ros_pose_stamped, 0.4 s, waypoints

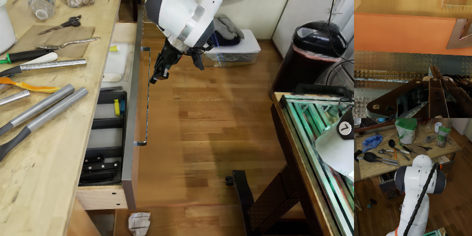R 553 -283 94, 47 4 -88, -10 99 -1, 0. Camera 496 359 630, -4 -66 -75, -100 -1 6
pose: {position: {x: 0.5526, y: -0.2835, z: 0.0938}, orientation: {x: -0.052, y: 0.969, z: 0.007, w: 0.241}}
gripper: {position: 0.0001}

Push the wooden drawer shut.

pose: {position: {x: 0.6515, y: -0.2727, z: 0.0865}, orientation: {x: -0.040, y: 0.959, z: 0.012, w: 0.280}}
gripper: {position: 0.0000}
